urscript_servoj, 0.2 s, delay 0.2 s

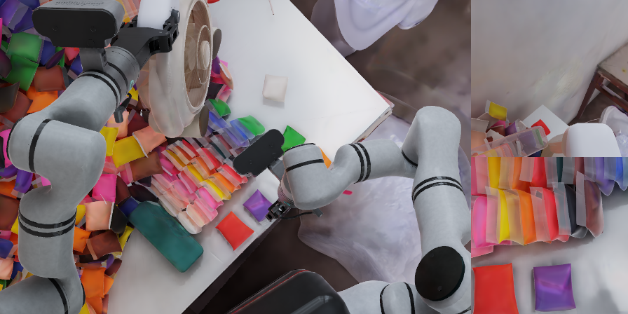R joints 42 94 -120 -114 -121 -108 242, 229 -161 78, 0 0 -100, 16 -99 0, 63. L joints -98 -88 87 50 119 82 -194, 524 -83 436, 50 -55 -66, -61 -77 17, 45. Camera 154 5 1223, 18 -11 -98, -53 -85 0
servoj([0.7321, 1.6447, -2.0916, -1.9966, -2.1107, -1.8839, 4.2255]) # right
rq_move(3) # right
servoj([-1.7100, -1.5304, 1.5196, 0.8779, 2.0690, 1.4262, -3.3793]) # left
rq_move(76) # left

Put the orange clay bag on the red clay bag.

servoj([0.4151, 1.3738, -1.9785, -2.0852, -2.0646, -1.7636, 3.9932]) # right
rq_move(1) # right
rq_move(255) # left
